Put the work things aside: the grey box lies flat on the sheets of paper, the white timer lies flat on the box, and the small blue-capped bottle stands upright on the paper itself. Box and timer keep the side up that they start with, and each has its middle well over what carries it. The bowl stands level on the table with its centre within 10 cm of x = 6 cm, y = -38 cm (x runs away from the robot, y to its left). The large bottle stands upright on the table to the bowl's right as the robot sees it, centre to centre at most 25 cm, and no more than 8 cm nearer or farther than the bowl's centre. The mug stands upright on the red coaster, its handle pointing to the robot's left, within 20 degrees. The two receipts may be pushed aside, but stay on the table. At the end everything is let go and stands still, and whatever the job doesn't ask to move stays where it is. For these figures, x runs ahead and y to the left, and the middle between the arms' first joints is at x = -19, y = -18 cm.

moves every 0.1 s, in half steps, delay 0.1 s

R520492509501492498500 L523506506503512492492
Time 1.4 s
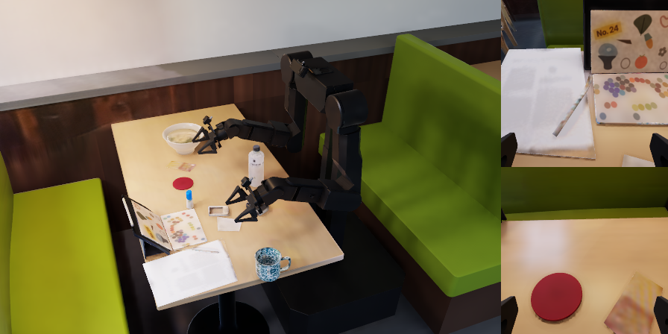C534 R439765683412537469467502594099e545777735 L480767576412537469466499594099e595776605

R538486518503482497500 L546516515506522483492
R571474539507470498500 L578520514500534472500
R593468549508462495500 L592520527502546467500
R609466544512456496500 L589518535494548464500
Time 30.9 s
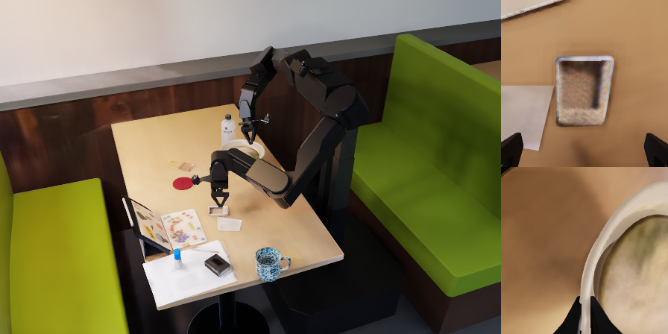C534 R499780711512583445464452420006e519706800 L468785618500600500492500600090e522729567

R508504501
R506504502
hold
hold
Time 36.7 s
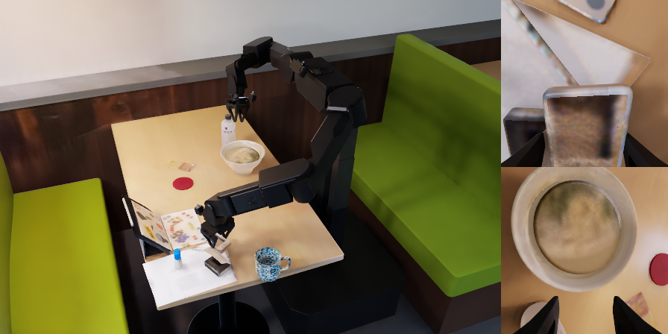C534 R485751712503585447430464438039e515692801 L471787551500600501572500569058e535701545

L493534431497496501490
L496544475
L502540490
L505522487
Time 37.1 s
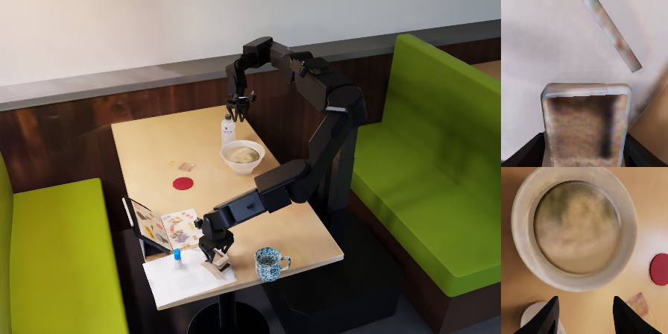C534 R485751712503585447430464438039e515692801 L469792544498600501572501569058e532702547

L506510485
L505508487
L505506487
L506508489
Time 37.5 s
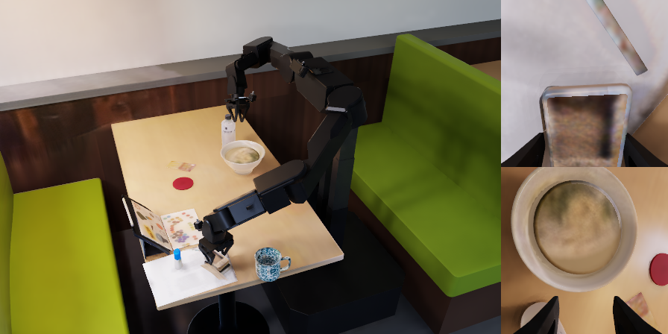C534 R485751712503585447430464438039e515692801 L469793544498600501572501570058e532703548

L505506491
L505506491
L505506493
L505506493
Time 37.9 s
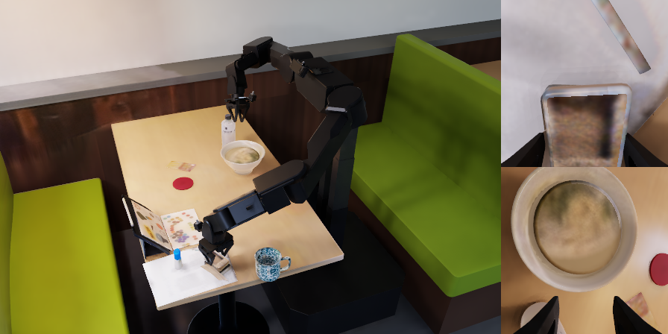C534 R485751712503585447430464438039e515692801 L469793543498600501571501570058e531703548

L504504495
L506504496
L503490497501502498490
L503478497501504498490
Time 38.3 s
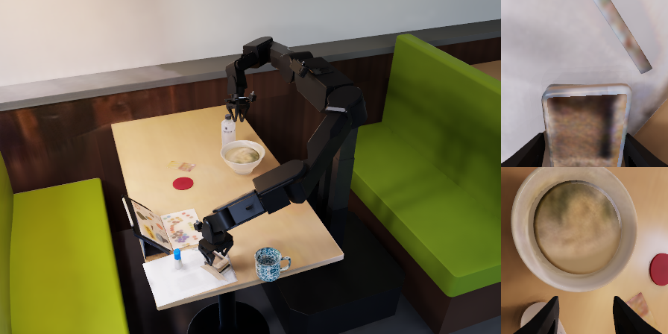C534 R485751712503585447430464438039e515692801 L469793543499600501572500569058e531703548

L497478497500518500490
L493484502501532503490
L489484496499534504490
L483484505501538503490
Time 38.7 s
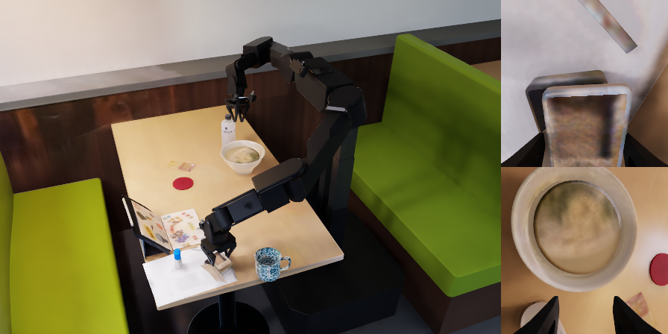C534 R485751712503585447430464438039e515692801 L471793542501600500584500554058e530701549

L485484507501540503490
L483484506501538504490
L486484508503540503490
L487484512503542503490
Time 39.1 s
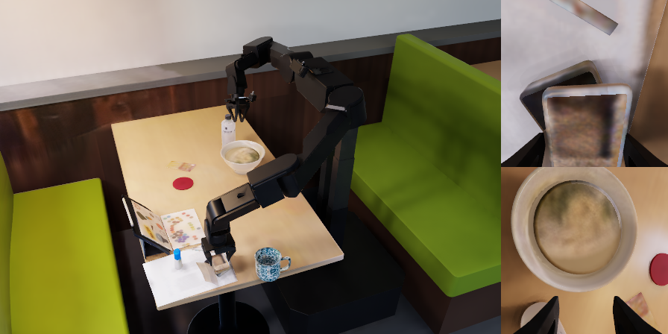C534 R485751712503585447430464438039e515692801 L472793539501600499596500528058e526698551

L483484524503540503490
L483486524503538503490
L484498520501524503490
L487508519502510501490
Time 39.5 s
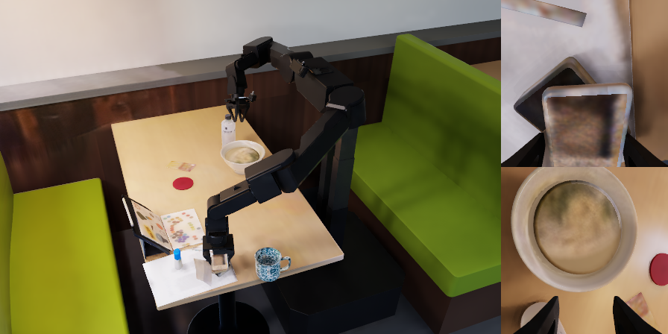C534 R485751712503585447430464438039e515692801 L471793540501600499600499506057e524696553

L489506519504506501490
L491502514e503506499
L495500513
L494502517
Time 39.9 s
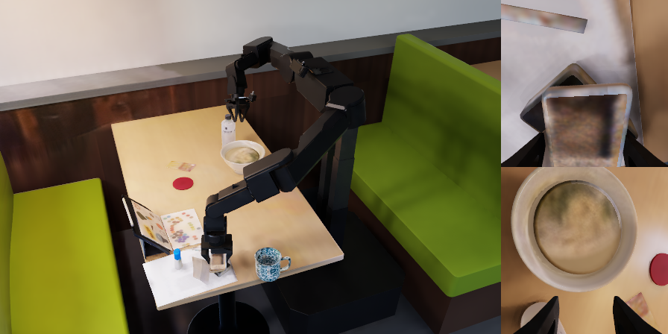C534 R485751712503585447430464438039e515692801 L470793541500600499600500503057e523696554

L497502514
L498502512
L498500512
L499500508
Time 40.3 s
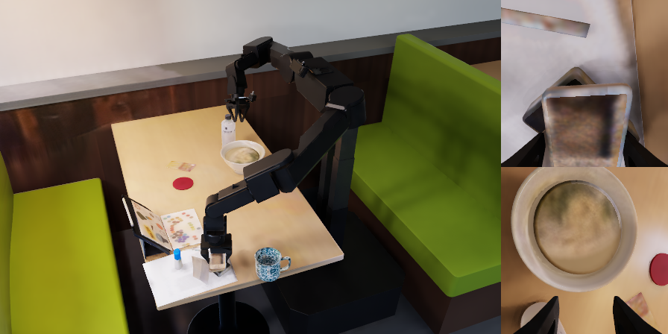C534 R485751712503585447430464438039e515692801 L469793542500600499600500503057e523696553

L499500504
hold
hold
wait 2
L500500500500500500523
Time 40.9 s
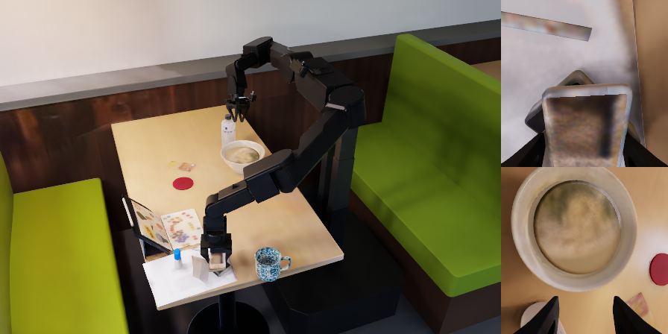C534 R485751712503585447430464438039e515692801 L469793542500600500600500504057e523696553

L499500502500500500523
L500500500500500500521
L500500500500500500505
hold
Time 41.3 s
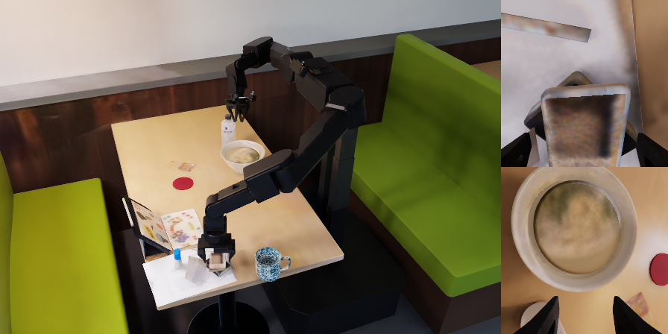C534 R485751712503585447430464438039e515692801 L469793542500600500600500504079e523697553

hold
hold
L500482500
L500464500
L497440503501492503500
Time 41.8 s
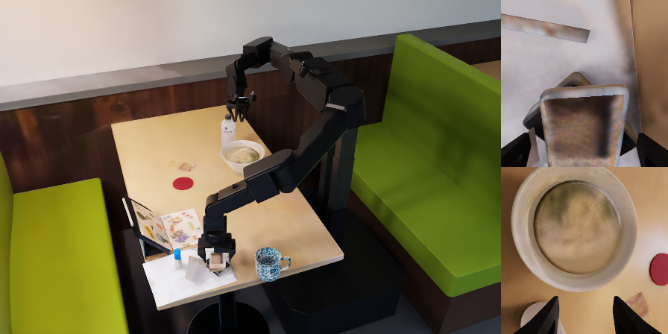C534 R485751712503585447430464438039e515692801 L471792543502600501600498504079e524695552

L489420496499484504500
L485424494500484506500
L485440499500484506500
L494468500501492503500
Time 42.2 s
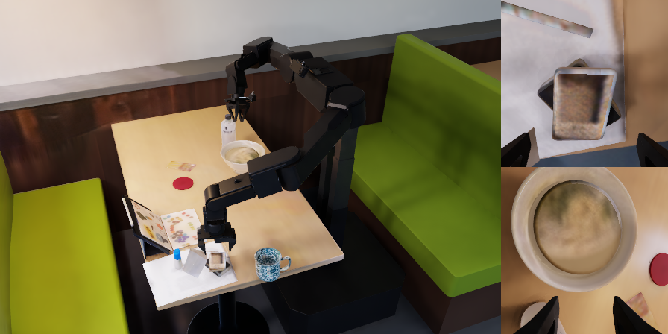C534 R485751712503585447430464438039e515692801 L470781543501600500599499517079e527692549

L493484495
L494488493
L494488493
L494488493
